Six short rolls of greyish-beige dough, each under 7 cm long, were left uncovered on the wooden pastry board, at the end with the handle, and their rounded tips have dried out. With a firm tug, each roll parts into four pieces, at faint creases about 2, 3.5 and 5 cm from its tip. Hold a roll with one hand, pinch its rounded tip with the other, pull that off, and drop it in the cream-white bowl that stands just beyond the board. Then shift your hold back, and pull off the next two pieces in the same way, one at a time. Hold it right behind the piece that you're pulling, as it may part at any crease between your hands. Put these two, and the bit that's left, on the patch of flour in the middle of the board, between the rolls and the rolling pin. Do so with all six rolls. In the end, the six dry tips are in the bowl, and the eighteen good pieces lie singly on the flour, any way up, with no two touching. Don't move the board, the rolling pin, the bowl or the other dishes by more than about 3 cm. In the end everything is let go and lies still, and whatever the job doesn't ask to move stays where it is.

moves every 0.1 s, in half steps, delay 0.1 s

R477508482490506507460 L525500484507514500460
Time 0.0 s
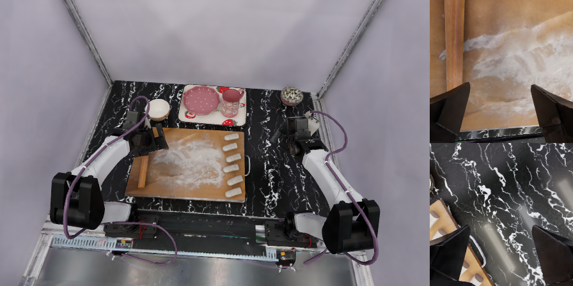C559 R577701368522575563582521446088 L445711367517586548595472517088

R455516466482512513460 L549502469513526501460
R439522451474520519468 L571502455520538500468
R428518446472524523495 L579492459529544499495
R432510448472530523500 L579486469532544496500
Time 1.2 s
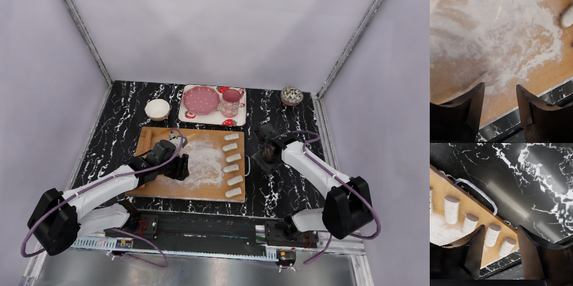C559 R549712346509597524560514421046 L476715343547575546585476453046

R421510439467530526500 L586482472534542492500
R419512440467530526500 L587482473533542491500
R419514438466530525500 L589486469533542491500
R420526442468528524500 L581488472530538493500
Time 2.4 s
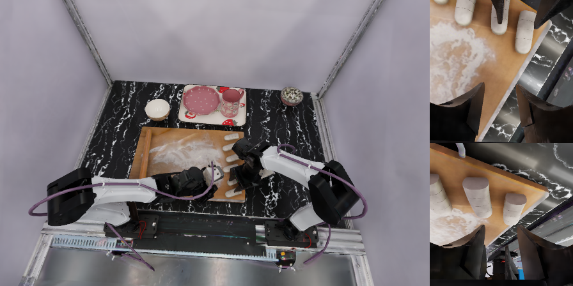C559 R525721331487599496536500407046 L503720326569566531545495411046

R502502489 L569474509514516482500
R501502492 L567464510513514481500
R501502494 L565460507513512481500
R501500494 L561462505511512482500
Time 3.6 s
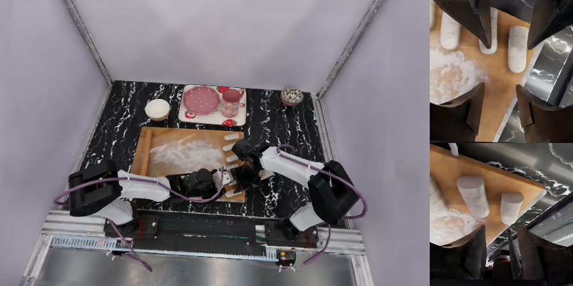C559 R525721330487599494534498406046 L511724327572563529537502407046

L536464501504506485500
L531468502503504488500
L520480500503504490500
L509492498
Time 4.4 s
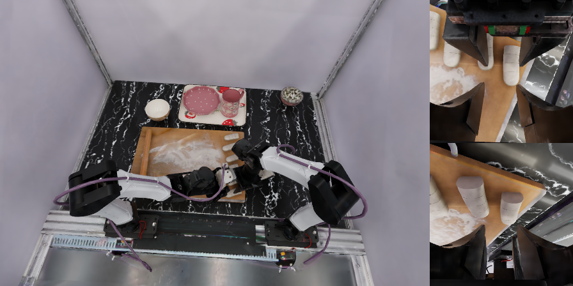C559 R525721330487599494534498406046 L516719327577557528534501406046

L494506499
L494506499
L496506498
L494506499
L497506500
L494506499
L497506500
L497504500
L496504498
L497504500
L497504500
L497504500
R500512493 L510514493
R502520486500498500500 L521520487
R503528480 L529522486500498500500
R503530478 L534510492500494497500
R500524483 L536494501501492492500
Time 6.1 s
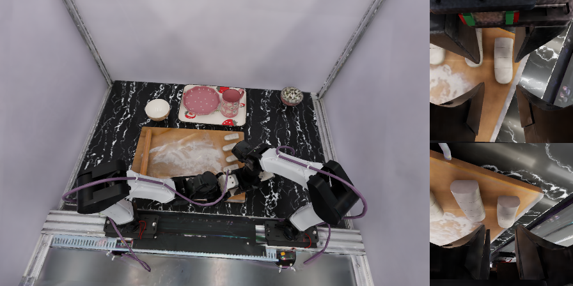C559 R525723328488599493535497406046 L517725323575561525531501405046

R498516491 L533480508502492489500
R498514497 L532476513503492488500
R497516500 L531478515502492486500
R499520498 L529484513503494488500
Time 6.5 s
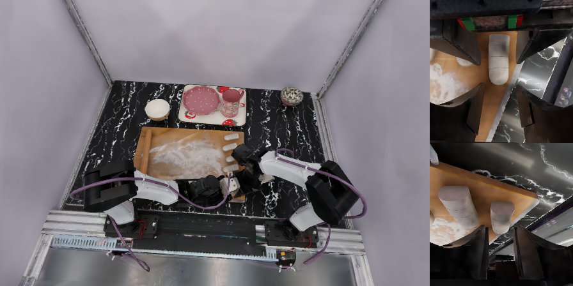C559 R526726326488599493536498407046 L518728322574562526532502405046

R499524498 L527490513503494488500
R499526496 L522494509502494489500
R500520497 L516494508501494492500
R500514497 L512494506499496496500
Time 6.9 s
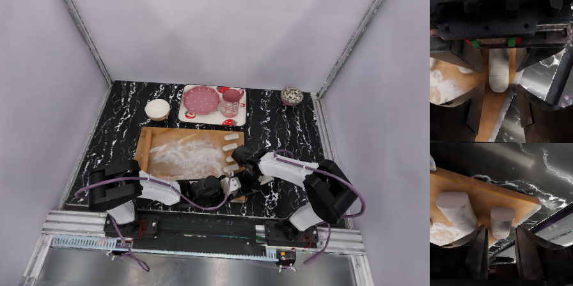C559 R526728326488599493536498407046 L520728323576559527533502405046

R499508498 L508494507
R500508497 L506494505
R501508494 L505494506
R501508494 L505494506
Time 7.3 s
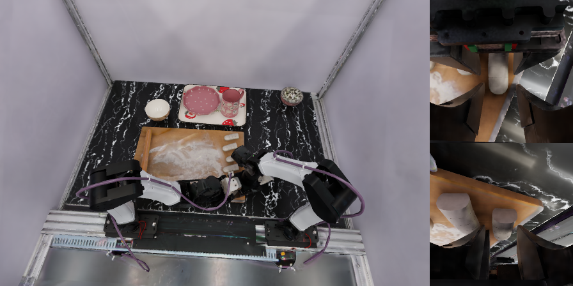C559 R525728327488599494536498407046 L521728323576558527533502405046

R501508494 L506494505
R499504498 L506494505
L506494505
L505494506
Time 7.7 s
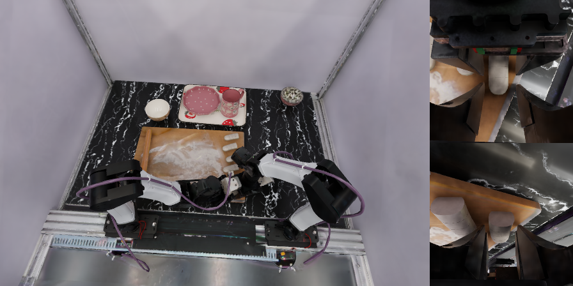C559 R526729326488599493535498406046 L521728323576558528534501406046

L504496505
L502496503
hold
hold
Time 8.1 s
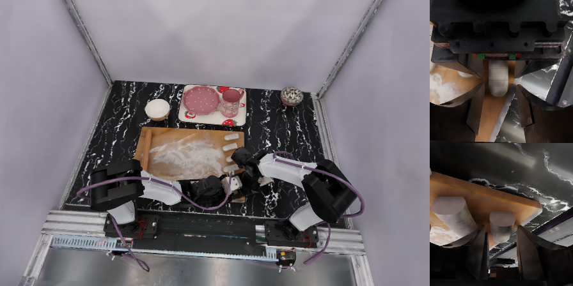C559 R525729326488599493535498406046 L521727324577558528534501406046

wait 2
R502500499500498500460 L500500500502500499460
R500500500500498500460 L500498500502500499460
R500500500500498500467 L500498500502500499468
R500500500500498500483 L500498497500500500485
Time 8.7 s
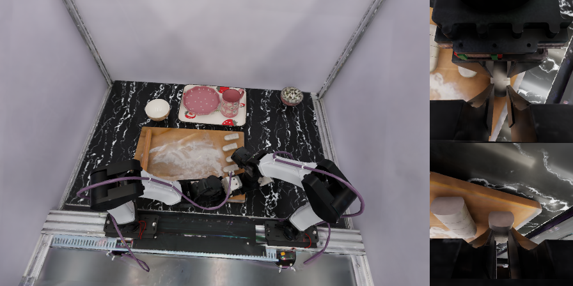C559 R525729326488599493535498406018 L521727324576558529535501406017

R500500500500498500483 L500498497500500500485
R500500500501498502483 L502498499499500498485
R508486504 L480478493
R519474509 L459458485
R525472511 L434448474
R535476511 L419442468
R558492515503504483490 L413452462
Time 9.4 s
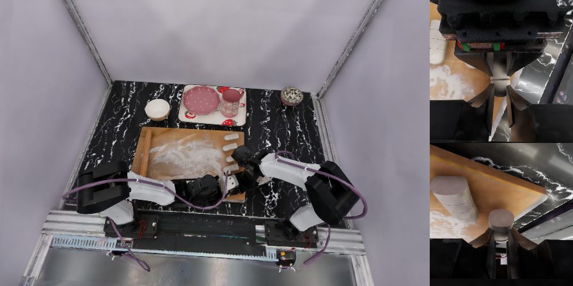C559 R522725326479597492538501408018 L516722323576557530535501406017

R559506509499504478490 L410464465
R536500501501500487490 L399484475497500510490
R520498500500500493490 L395502483496500515490
R515496504 L404512511496498518490
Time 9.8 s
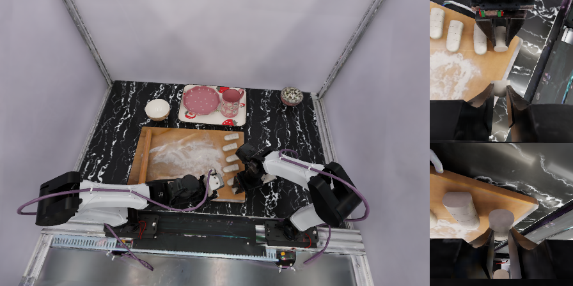C559 R528726327486599493537499407018 L505708318581551530534500406017

R512496503 L412522540494494519490
R514496505 L419532559494494519490
R497496500 L428534561494496519490
R481494494 L439524555493500515490
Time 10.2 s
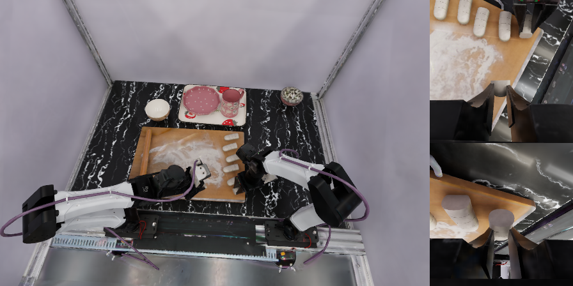C559 R529726327487599492537498407018 L494707328576553537543501410017

R466494490 L448514554494502509490
R468494494 L454506556495502506490
R473494500 L461496558497502502490
R482494506502504503490 L466490562498502501490
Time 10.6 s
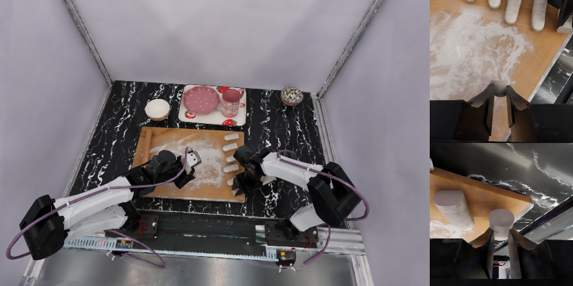C559 R527726325488599492538497407018 L485709339570558541550501413017

R483494507 L467486564498502501490
R483492507 L466486565498502501490
R483492507 L467486564498502501490
R486494508 L466488565497502500490
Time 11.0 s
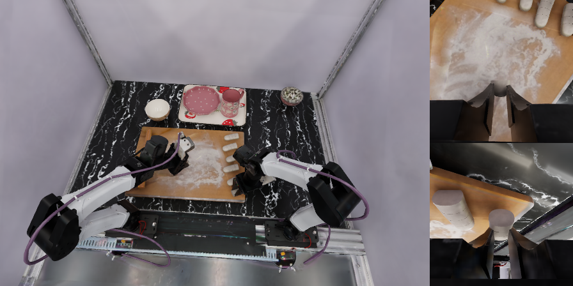C559 R527726325488599492537497407018 L478708352567559545556501417017

R489496505 L466490565497500500490
R494500505 L466490565499500498490
R495500504 L466490565499500498490
R497500502 L467488566499500498490
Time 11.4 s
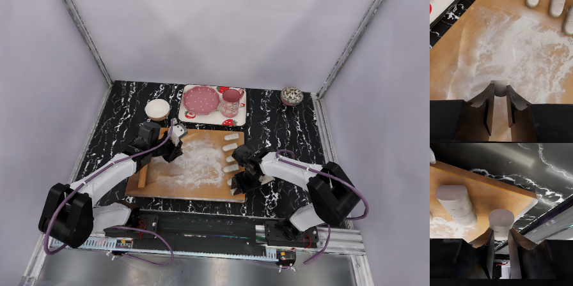C559 R526725326488599493536498407018 L471706364563560549561500421017

L467486569499498498490
L467486569499498498490
L464488569497498500490
L463490567496496498490
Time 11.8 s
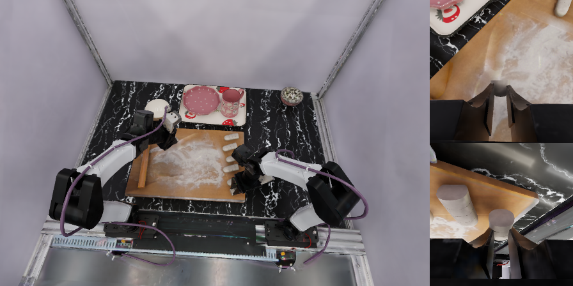C559 R525725326487599493536498407018 L464704377559561553566501425017

L463492567496496498490
L463492567496496498490
L464492566496496498490
L464492569496496498490
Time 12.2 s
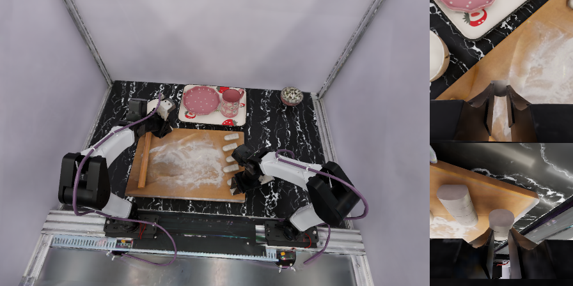C559 R525725326487599493536498407018 L457703390555561557571501430017

L463496567496494498490
L463498567496494498490
L460500567496494498490
L459500570496494498490
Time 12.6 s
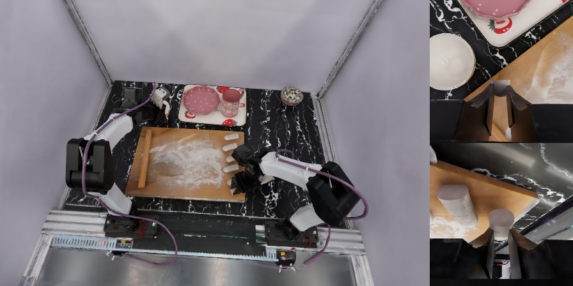C559 R525725326487599493536498407018 L450702403551561560576502435017

L458500568494492499490
L459502570494492499490
L458504568494492499490
L455506568493490498490
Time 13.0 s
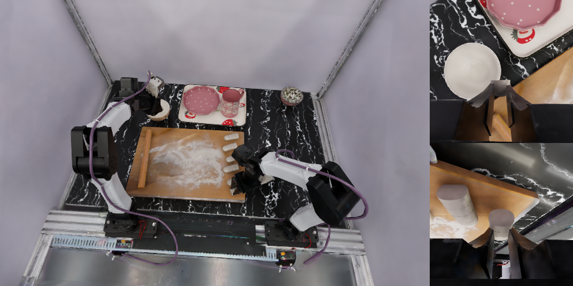C559 R525725326487599493536498407018 L444701416547561563579502439017

R502506499 L455524560493492498490
R500512500 L460538550492496499490
R502516499 L468548538492500499490
R502520496 L476544528493502498490
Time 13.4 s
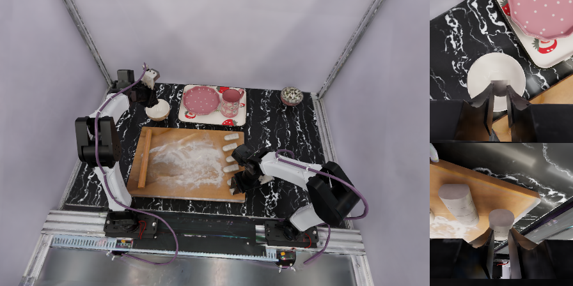C559 R525725326487599494536499407018 L438703427544562565582502443017

R505522494 L486538515
R508522491 L494530505
R508520491 L498524501
R507518490 L501522502503506498490
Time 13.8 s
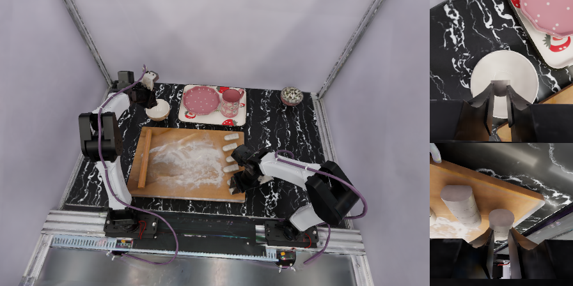C559 R525726327486599495536500407018 L435709430543564563583500444017

R507518490 L502528499
R508518491 L501536494
R507520490496500495490 L501540492498504497490
R509520488496500495490 L501540492498504497490
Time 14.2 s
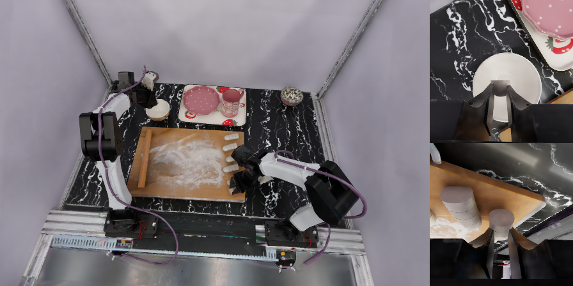C559 R524727327486599495536500407018 L435710431543563565583501444017

R509518488496500495490 L501532492498504497490
R510516490495502496490 L501526492
R508514491495502496490 L501522492498504497490
R508514491496502495490 L501520492498504497490
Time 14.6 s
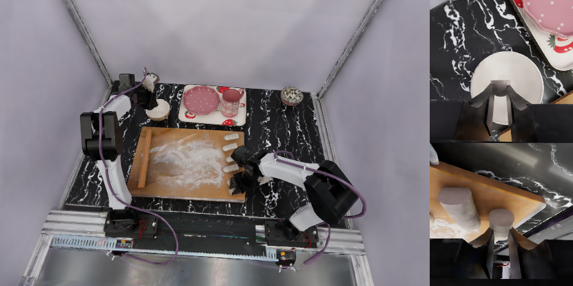C559 R524728327486599495536500407018 L435712431543563565583502444017

R508514491496502495490 L500522490496504498490
R510512493 L502522489496504498490
R506508495 L503520490496504498490
R502504499 L502514493
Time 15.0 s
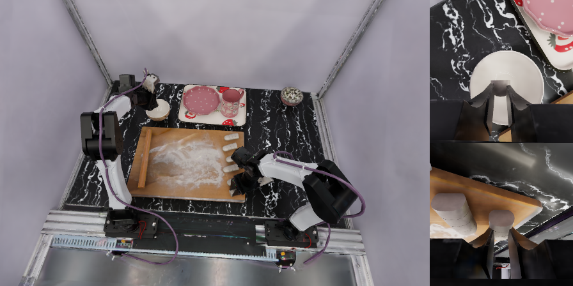C559 R525729326487599494536499407018 L435714431543563564582501443017

L500504497
hold
L500496500
L501496502
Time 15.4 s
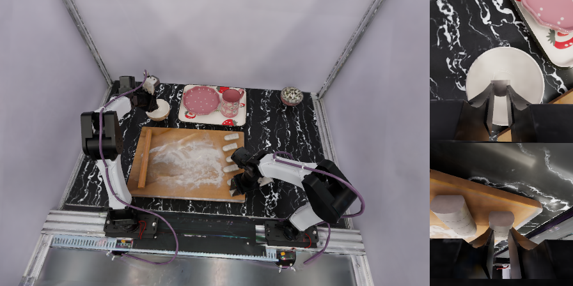C559 R525729326487599493536498407018 L435715430545564563582500442017

hold
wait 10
R501500502500500500528 L500498500500500500530
R501500502500500500528 L500496500500500500530
R501500502500500500525 L500496500500500500527
